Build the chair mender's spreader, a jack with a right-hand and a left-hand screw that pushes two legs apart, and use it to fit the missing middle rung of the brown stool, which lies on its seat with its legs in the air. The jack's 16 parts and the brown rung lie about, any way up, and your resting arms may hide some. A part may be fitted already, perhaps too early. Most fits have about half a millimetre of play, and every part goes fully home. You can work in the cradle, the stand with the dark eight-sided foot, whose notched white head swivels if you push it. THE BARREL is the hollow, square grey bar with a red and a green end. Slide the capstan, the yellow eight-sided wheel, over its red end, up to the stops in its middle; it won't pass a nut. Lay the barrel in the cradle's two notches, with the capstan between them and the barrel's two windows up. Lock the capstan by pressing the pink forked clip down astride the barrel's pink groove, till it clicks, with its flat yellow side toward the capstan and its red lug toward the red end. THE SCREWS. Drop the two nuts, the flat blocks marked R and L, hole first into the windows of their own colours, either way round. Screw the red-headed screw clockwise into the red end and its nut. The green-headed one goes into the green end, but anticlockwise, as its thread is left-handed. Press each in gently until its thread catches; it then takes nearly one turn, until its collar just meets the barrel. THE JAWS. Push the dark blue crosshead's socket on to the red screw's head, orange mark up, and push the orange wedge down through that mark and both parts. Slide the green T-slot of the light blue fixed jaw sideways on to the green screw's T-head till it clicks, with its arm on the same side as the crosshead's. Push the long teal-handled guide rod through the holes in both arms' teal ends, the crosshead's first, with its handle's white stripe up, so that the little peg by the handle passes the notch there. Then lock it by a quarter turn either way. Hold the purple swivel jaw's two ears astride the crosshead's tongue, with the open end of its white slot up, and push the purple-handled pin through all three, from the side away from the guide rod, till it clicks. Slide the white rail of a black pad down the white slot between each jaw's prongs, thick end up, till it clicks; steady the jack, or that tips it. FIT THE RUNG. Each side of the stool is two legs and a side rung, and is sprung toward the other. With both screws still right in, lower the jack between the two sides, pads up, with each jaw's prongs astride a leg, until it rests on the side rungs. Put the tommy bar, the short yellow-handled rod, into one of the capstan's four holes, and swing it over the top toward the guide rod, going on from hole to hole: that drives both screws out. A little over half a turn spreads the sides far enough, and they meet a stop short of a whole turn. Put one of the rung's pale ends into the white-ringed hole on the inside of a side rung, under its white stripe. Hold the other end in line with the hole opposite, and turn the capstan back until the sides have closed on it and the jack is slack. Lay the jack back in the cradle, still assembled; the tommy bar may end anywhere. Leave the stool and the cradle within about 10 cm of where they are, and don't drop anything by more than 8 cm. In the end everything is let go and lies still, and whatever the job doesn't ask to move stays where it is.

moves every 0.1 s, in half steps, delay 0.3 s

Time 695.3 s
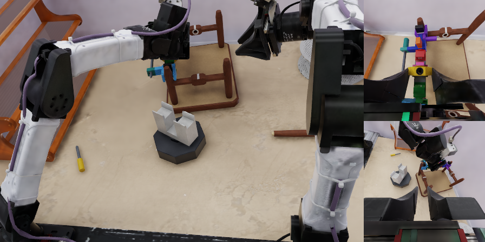C547 R513612411408520534529476593026 L468644461491547588599517502060

L499506496
L501504494
L503500496
L503498496
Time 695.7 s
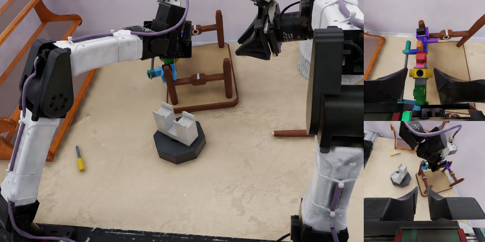C547 R513612411408520534529476593026 L467644462491545589599516502077

L503498496
L503498496
hold
R504508499486506499516 L502482502
R508516499470514499516 L505464507
R513522498458520498512 L506448513
R516528499448524497500 L511436518
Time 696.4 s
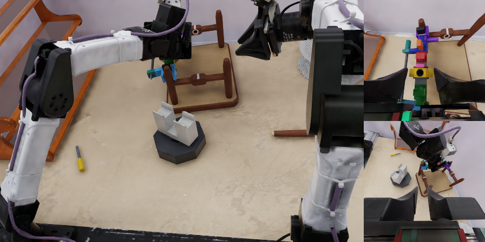C547 R513612411408520534529476593028 L467644462490546588599516502077

R516526499448526495500 L510434512495510507500
R516526501450526495500 L508440501488520520500
R514530501454524496500 L505452495483526525500
R514532499452524497500 L497456483480534531500
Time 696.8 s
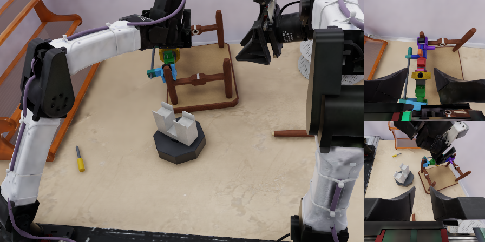C547 R514614410410525536535491593042 L469634464492543590599514503077

R516532499450526497500 L489460474477540536500
R518532499446530496500 L477472461476546540463
R519536497444532496500 L466468453476550540463
R519536495442534495500 L456464443479552537473
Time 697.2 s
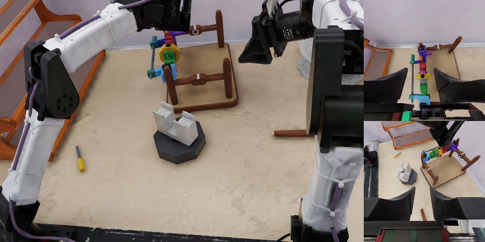C547 R516616409415534540545508589042 L470622464497545589597522492077

R519536495442536495500 L449448434484552534500
R519534495444538496500 L444446429487552528500
R520534493444538496500 L446452427489552528500
R520532493446538496500 L444474427487554528500
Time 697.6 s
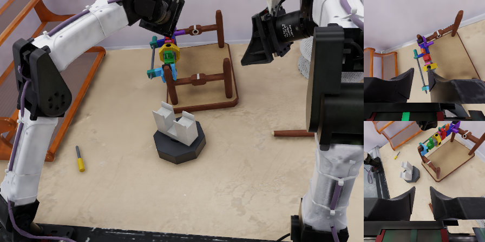C547 R518619408420544542556527578042 L465623458505557582587539468040

R519530495448540495500 L444490427487554528500
R515526497460530495500 L461498446490540521500
R515526497460530495500 L461498448490540519500
R517524497462532495500 L463500446490540519500
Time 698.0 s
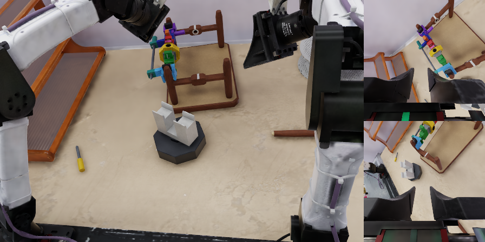C547 R520622407427554542567544560042 L456618447513564576570548447040

R516522501466528496500 L464504451491536517500
R516524499466530496500 L457502445491536517500
R516524499465532493500 L456504441491538517500
R516522499469528494500 L461508444491534515500
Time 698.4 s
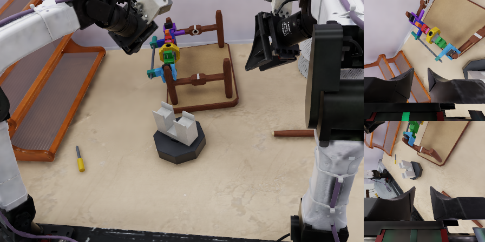C547 R522624406434562542575552542042 L448620439518570569553552433040

R516522499469530494500 L458514439491536517500
R518522499467532494500 L456518439490540519500
R516522499471530493500 L459520444489536516500
R518524499469532492500 L458522441489536518500
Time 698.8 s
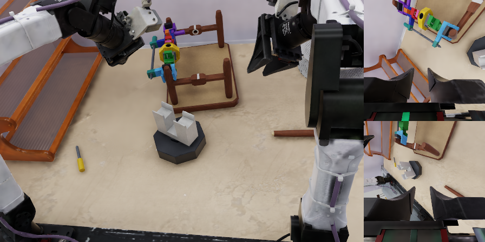C547 R524626404439568541579556525042 L441622431520575563538553424040

R518524499467534492500 L458524439489538518500
R518522499471530493500 L462528440487536518500
R520524500469534492500 L457534437484538519500
R521526498469536490500 L457536437486540520500
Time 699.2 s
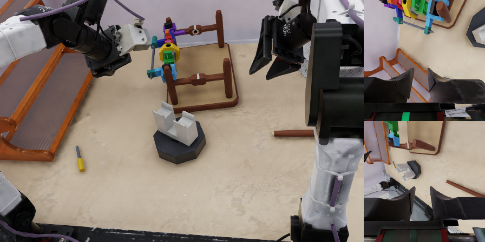C547 R525628403445574539582557507042 L434625424521579557521553418040

R518524499471532491500 L462536440487534518500
R520526500471534491500 L459540436484538519500
R522528500469536490500 L461540436484540519500
R520526500474532489500 L466538443485534518500
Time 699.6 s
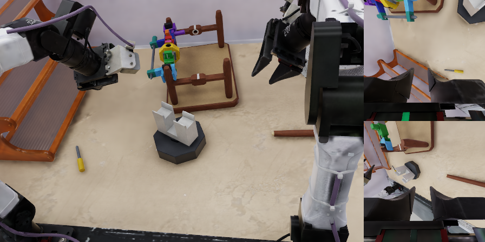C547 R527630402452580536582555488042 L426630416520584549502550414040

R522526500474536489500 L463544436482536519500
R525528498472540487500 L463546436482540521500
R522524500476534487500 L468544443485534518500
R525530498474538487500 L463548438482538521500
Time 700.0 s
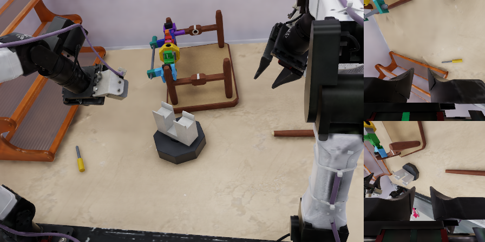C547 R529633401459585533581551470042 L420636408518589542483545412040

R525534496472542487500 L465552437482540523500
R523530498476534487500 L471544446483532517500
R525536495474538487500 L470550442482536521500
R528540493472542485500 L470552442482540523500
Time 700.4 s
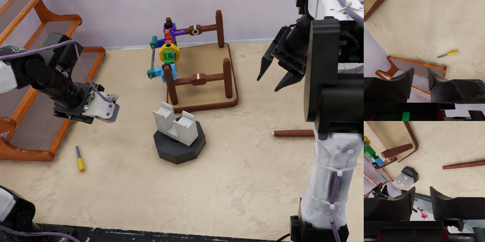C547 R531635401466589530576545453042 L414641401514592536465539415040

R532546492471548482500 L465562437478546529500
R535552488469552480500 L463566434478548533500
R537560485467554480500 L470564440477550534500
R537564485467556478500 L474564442479550535500
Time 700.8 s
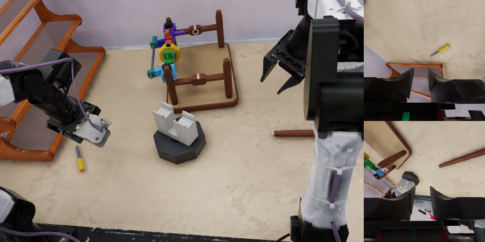C547 R533637401475593527568537437042 L410649394509595529447529420040

R542564483469558478500 L481562450479550535500
R542564483470558476500 L484562454479550535500
R546564484474558473500 L489544470483536525500
R547566486477558471500 L494530479487522518500
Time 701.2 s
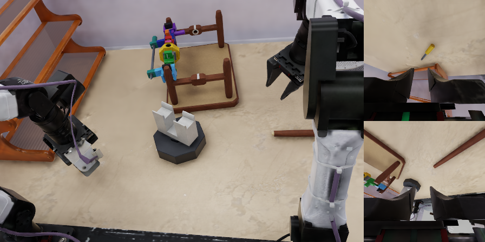C547 R537642400485597521553525419042 L405658387500598520428513432040

R550568483479558470500 L494514487492510509500
R552568485481558468500 L496510487493506507500
R552568485484554467500 L495510485491504504500
R549564487486550467500 L495512483491504504500
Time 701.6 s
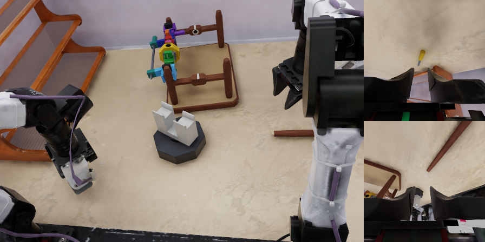C547 R540649397497599512532512406042 L404663384492598516417502445040

R545556488487542469500 L495512485491502504500
R543548488491536472500 L496510487493502503500
R539540489493528474500 L498506489
R535538486492524478500 L498502491
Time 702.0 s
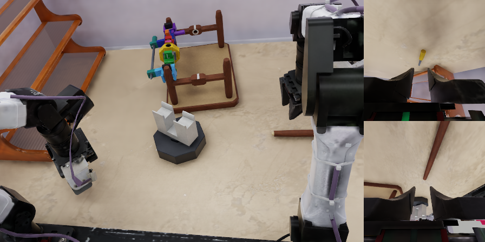C547 R545656395509600504510504401042 L404663384491598516416501446040

R533532488492520478500 L499500494
R531534487491518480500 L497500495
R532534483491518480500
R530534483491516480500
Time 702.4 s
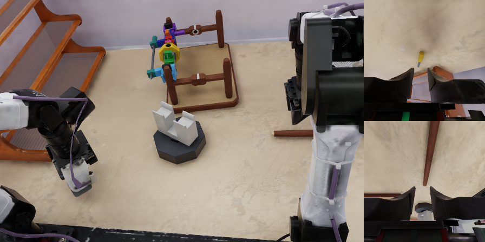C547 R548660394515599502497502400042 L404664383490598515415499447040

R525528484491512482500
R523522488493508484500
R520518489492506486500
R519518487492504488500
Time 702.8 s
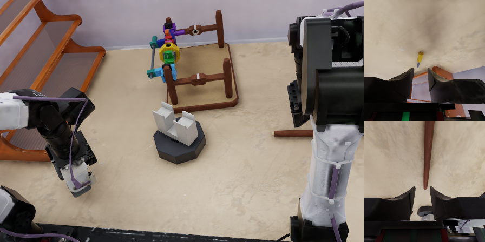C547 R549662394519598500490502401042 L404664383489598514415498447040

R519518487490502488500
R519518487490502488500
R517516487492502488500
R512510490494502491500
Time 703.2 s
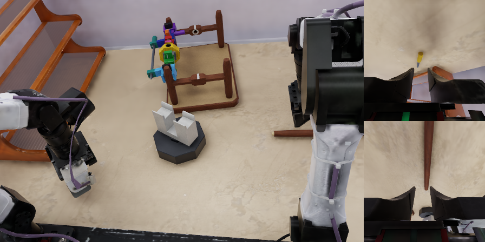C547 R550663394520598500488503401042 L403664383489598514415498447040

R507502493497500495500
hold
hold
hold
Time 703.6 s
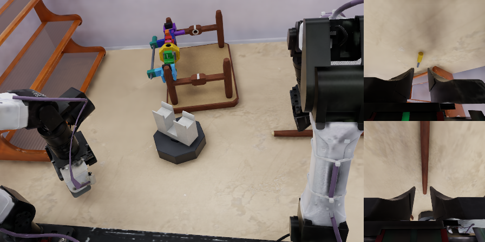C547 R552665392525597496487500401042 L404664383490599514415499447040

hold
R491514494 L502510500
R484526489 L504522499
R484528489 L504520501
R487530496 L509526504
R495526507 L513528508504498499500
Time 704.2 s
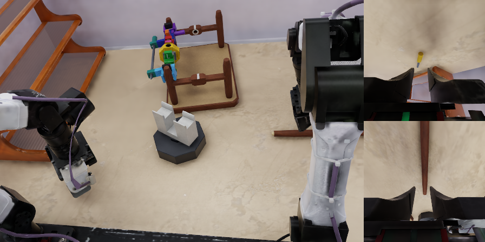C547 R552666392526597496487499401042 L403665382489599513415498447040

R498522510 L513526508
R497524508 L511522508
R497522508 L510516512506494499500
R497524506 L508516512506494499500
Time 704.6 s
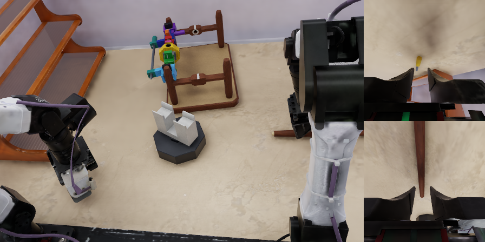C547 R550670390525597495488498401042 L403668381489599513415497448040

R497520504 L504516509504494499500
R497514506 L504516511504494499500
R497508506 L504518511504496499500
R497504506 L504520511504496501500
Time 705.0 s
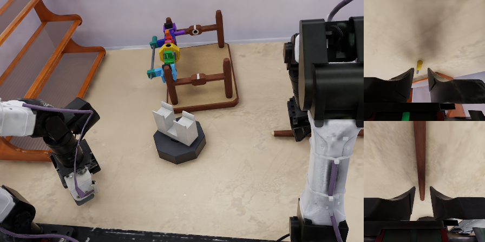C547 R551673390525597495488498401042 L404671381489599513414497448040

R495504503 L502516511504496501500
R496504501 L502510511504496501500
R496504501 L504504511504496499500
R496502501 L502504509504496499500
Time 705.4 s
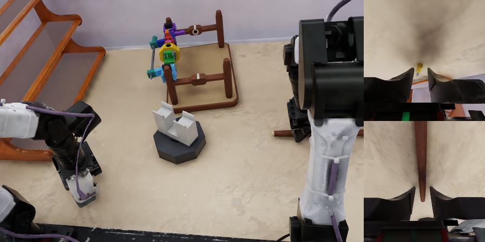C547 R551673391526597496488499401042 L404673381489599513414497448040

L501504508504496501500
L501504508
L501502508
L501500506
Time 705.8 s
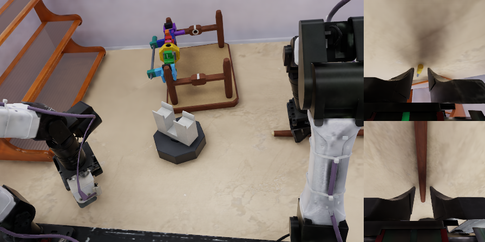C547 R550674391526597496487499401042 L404674381490599513414498448040

L499498504
L499498504
hold
hold
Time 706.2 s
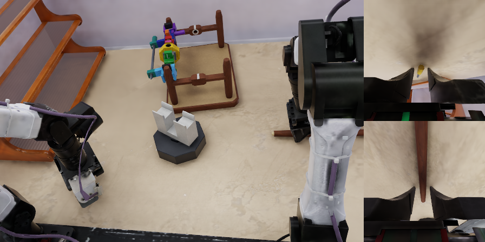C547 R550674391526597496487500401042 L405674382490599514415498447040

hold
hold
R500500498500498500466 L502498500500500500465
R500500498500498500466 L502498500500500500465
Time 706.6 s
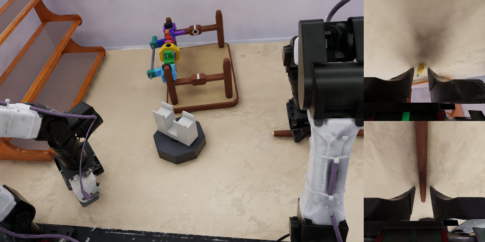C547 R550674391525597496487500401042 L404674382489598515416499447040

R500500498500498500476 L502498500500500500476
R500500500500500500491 L500498500500500500492
R500500500500500500491 L500498500500500500492
R500498500500500500491 L500498500500500500492
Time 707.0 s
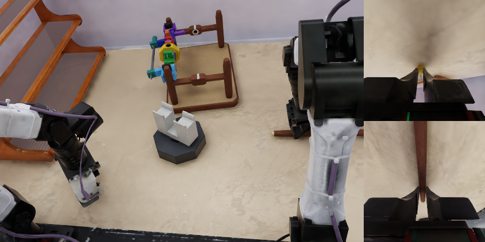C547 R550674391525597496487499401017 L404674382489598515415498447014

R502484500 L500468500
R502468502 L500438498
R502464502 L500440500
R502458502 L502452500
R502454509 L495480493
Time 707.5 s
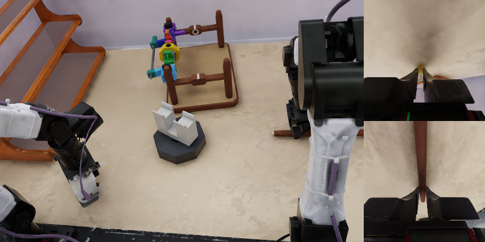C547 R550674391525597496487499401017 L404673382488598514415498447014

R504452509 L492494490
R504450511507500497490 L497494495
R504454511507500497490 L498494498
R504458509507500497490 L500494500
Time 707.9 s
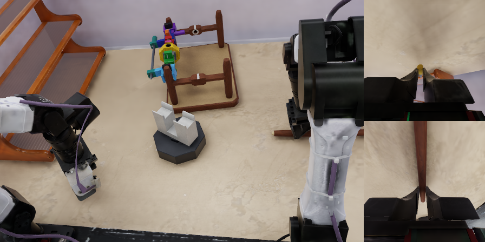C547 R550672390524597494487497401018 L405667382489598515415499447014

R504462511507500497490 L502492502
R504464511509500498490 L503494505
R504464513509500498490 L503494505
R505464515509500498490 L502496502
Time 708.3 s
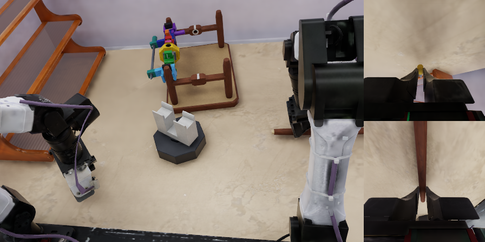C547 R550671390524597493488496401018 L404668381488598513415497447014

R504468513509500498490
R504480509
R502494498
R503502496
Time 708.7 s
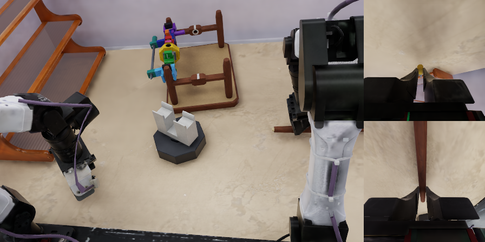C547 R550668391525597495488498401018 L405667382489598514415498447014

R502504498
R502504498
R502504500
R502504500
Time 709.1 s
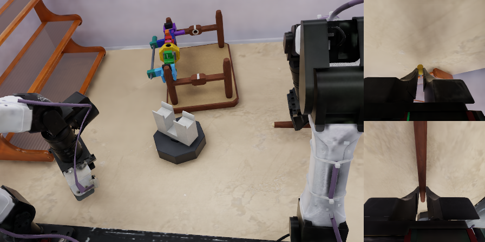C547 R550666391525597497488500401018 L405667382489598515415498447014

R502504500
R502504500
R502504500
R502504500
R502504500
R502504500
R502504500
R502504500
R502504500
R502504500
R502504500
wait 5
R493486503511492508490 L514484523507490493490
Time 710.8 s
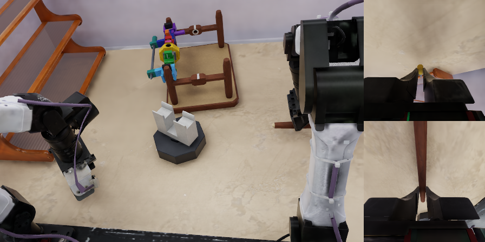C547 R550666391525597496488500401018 L405667382489598515415498447014

R489474506519484516490 L529468544514478488490
R487472506521482516490 L530468546517478487490
R480456511529478522490 L533466551519470485490
R474446520536474527490 L531468554521466484490
R474456518530478524490 L526474547517470487490
R472454521534474527490 L533466555521468484490
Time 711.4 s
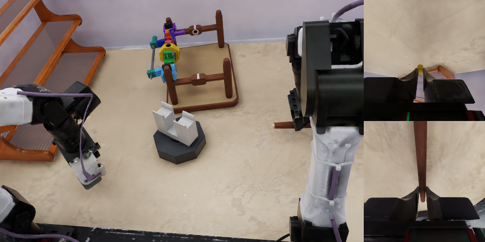C547 R550665391522597502493503400018 L408662387493598520419506441014

R466452528537472529490 L536462559524464480490
R469460523532476526490 L530472548519470483490
R468450531536474527490 L537466556522468480490
R463444536539470530490 L540464558523466476490
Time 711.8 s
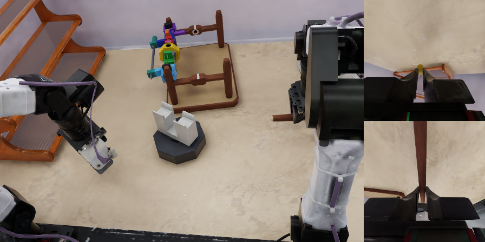C547 R548660394513598515502515401018 L412657393496596526428515432014

R459438543545466533490 L548456570525460472490
R456432549548464535490 L555450577530458467490
R453428554552462536490 L557450578531456465490
R449424558552460536490 L556452573529456463490
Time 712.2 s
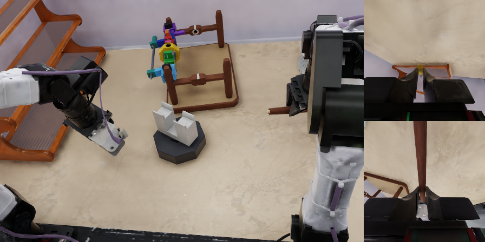C547 R546656397500596528510528404018 L416652400499594534441527424014

R450420564554460536490 L556452573528456460490
R449416568556458537490 L556452573528456458490
R451414576558458537490 L558452572528458458490
R453416581558458537490 L560452572528458456490
